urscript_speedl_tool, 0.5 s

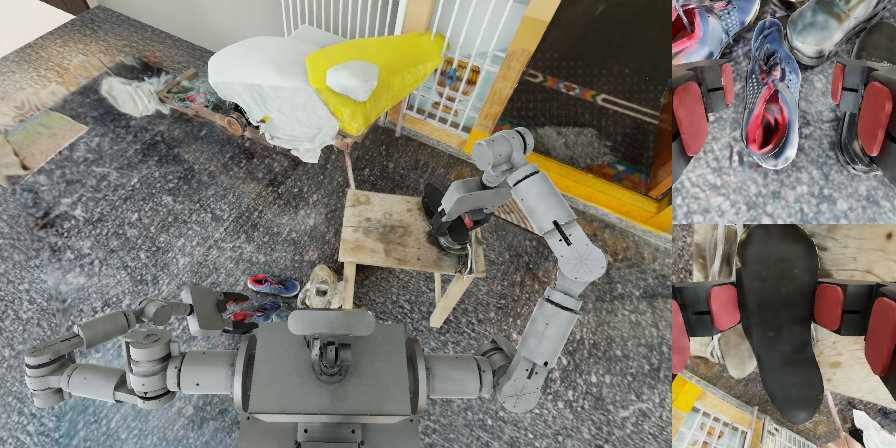R 399 1000 606, -2 99 11, -98 1 -21, 41. L -336 1463 469, 53 82 22, 38 0 -92, 106. Camera 1586, 2 85 53, 100 -2 0

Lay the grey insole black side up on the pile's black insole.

speedl(in_tool([0.002, -0.001, 0.003, -0.01, 0.01, 0.00]), a=5) # right
rq_move(179) # right
speedl(in_tool([0.000, 0.000, 0.000, 0.00, 0.00, 0.00]), a=5) # left
rq_move(0) # left
